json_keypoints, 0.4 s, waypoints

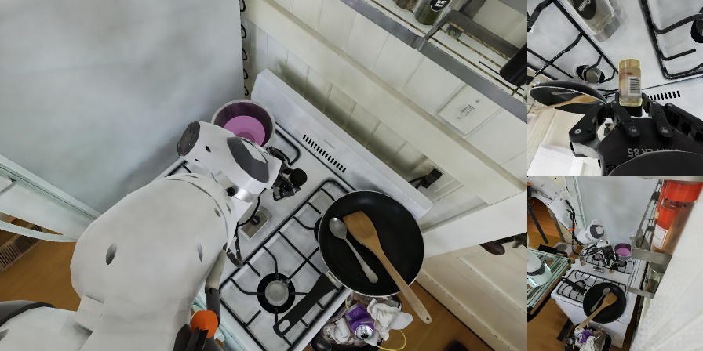R 533 192 101, 48 -41 -78, 57 82 -8, 44. Camera 258 48 879, 28 25 -93, 70 -72 1
{"arm": {"points": [475.1, 241.5, 194.2, 514.3, 165.9, 103.8, 550.9, 218.4, 98.5]}}

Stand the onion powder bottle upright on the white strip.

{"arm": {"points": [429.7, 257.9, 163.9, 507.7, 189.0, 102.9, 521.0, 208.6, 102.4]}}
